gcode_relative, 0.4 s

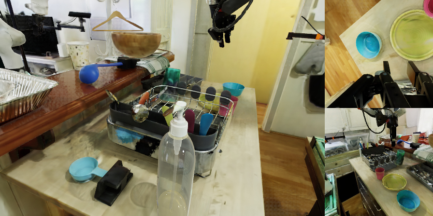R 509 -254 295, -23 -39 -89, 48 76 -45, 29. Camera 399 615 390, 36 -82 -44, -91 -42 3

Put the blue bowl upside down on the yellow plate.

G91 G1 X2.1 Y-40.1 Z-20.4 A-6.1 B-4.0 C-8.3 S29.7
